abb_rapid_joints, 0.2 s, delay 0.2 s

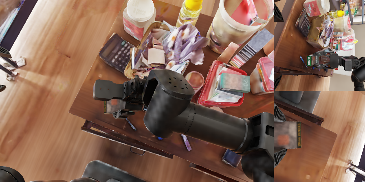R joints -82 -20 81 -117 -35 67 52, 326 106 97, -16 39 -90, 93 38 0, 49. L joints 51 56 60 -104 51 4 -87, 291 418 205, 32 -88 -34, -94 -35 0, 94. Camera 195 -18 851, 26 10 -96, 36 -93 0
T_ROB_R: MoveAbsJ [-81.9,-20.2,80.6,-116.6,-35.3,66.9,51.8], vmax, fine, tool0;
T_ROB_R: g_MoveTo 49.1;
T_ROB_L: MoveAbsJ [51.4,55.7,59.9,-104.2,51.2,4.5,-86.6], vmax, fine, tool0;
T_ROB_L: g_MoveTo 94.4;

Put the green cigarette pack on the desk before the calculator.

T_ROB_R: MoveAbsJ [-79.1,-11.2,80.7,-108.8,-34.6,69.6,48.2], vmax, fine, tool0;
T_ROB_R: g_MoveTo 45.7;
